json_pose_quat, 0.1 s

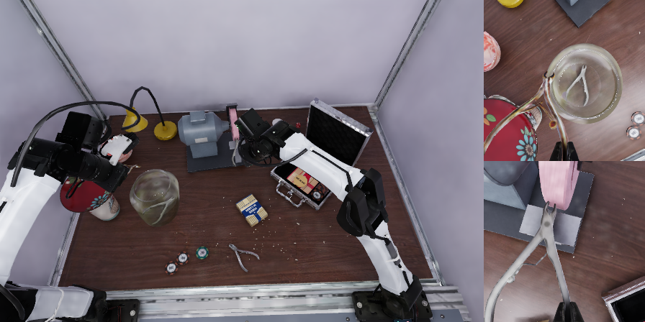R 433 -32 139, 45 19 -87, 39 -92 0, 6. L 295 313 258, 37 -13 -92, -54 -84 -10, 5. Camera -90 -2 882, 56 0 -83, -3 -100 -2
{"right": {"position": [0.433, -0.032, 0.139], "rotation": [0.050, -0.948, -0.194, -0.246], "gripper": 0.006}, "left": {"position": [0.295, 0.313, 0.258], "rotation": [0.008, 0.938, -0.284, 0.201], "gripper": 0.005}}

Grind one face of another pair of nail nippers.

{"right": {"position": [0.437, -0.034, 0.142], "rotation": [0.050, -0.947, -0.191, -0.255], "gripper": 0.000}, "left": {"position": [0.265, 0.290, 0.255], "rotation": [-0.014, 0.941, -0.311, 0.134], "gripper": 0.000}}
